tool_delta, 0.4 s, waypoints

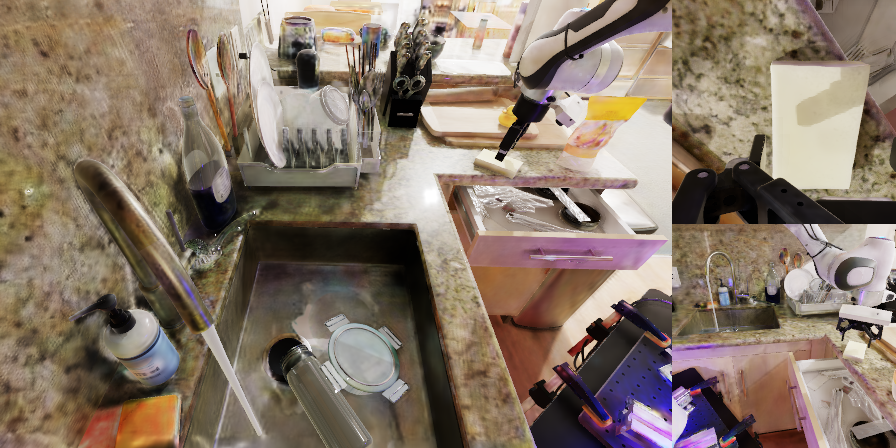R 476 468 793, -10 99 6, -64 -2 -77, 88. Camera 669, 1 68 73, 100 -2 0

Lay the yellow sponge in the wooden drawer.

R498495533502499500496
